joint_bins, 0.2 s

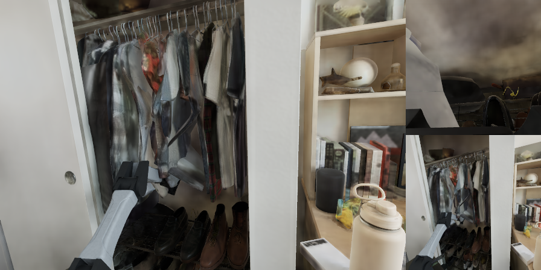R joints 29 155 125 -4 2 20, 591 342 -12, 74 38 -55, 28 -92 -26, 44. Camera -111 -440 492, 79 59 -18, 59 -80 -6

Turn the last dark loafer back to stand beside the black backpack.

127 111 90 150 128 124 156
